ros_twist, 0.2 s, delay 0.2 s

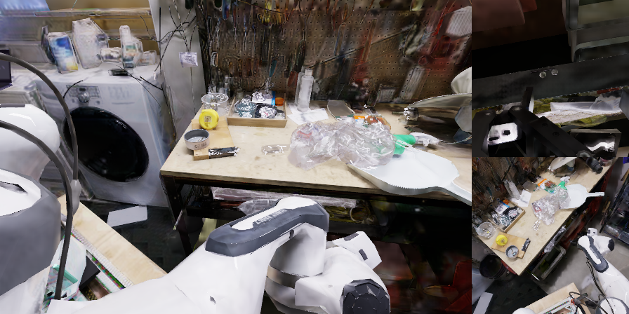R 447 -459 -124, 66 31 -68, -31 94 13, 87. Camera 22 -509 453, 64 48 -59, 59 -81 -2

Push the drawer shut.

finished: true
